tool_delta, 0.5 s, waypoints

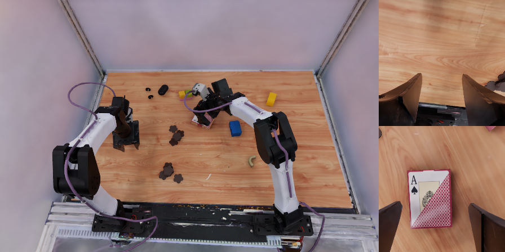R 18 913 609, -61 71 35, 49 -1 87, 90. L -296 890 438, -3 99 16, 99 1 14, 52. Camera 973, -5 86 51, 100 5 0

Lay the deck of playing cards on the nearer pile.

R497492510503500499501 L500500500500500500500
